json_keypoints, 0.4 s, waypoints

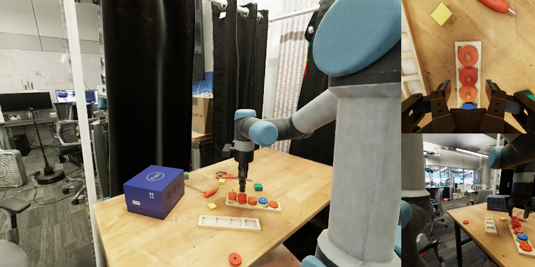R 462 -115 91, 0 0 -100, 52 -85 0, 52. Camera 57 491 496, 71 -66 -25, -69 -72 -2
{"arm": {"points": [461.8, -115.4, 210.8, 443.0, -84.7, 90.8, 480.7, -146.0, 90.8]}}

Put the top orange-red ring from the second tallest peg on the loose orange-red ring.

{"arm": {"points": [462.2, -115.7, 175.0, 443.3, -85.0, 55.0, 481.0, -146.4, 54.9]}}
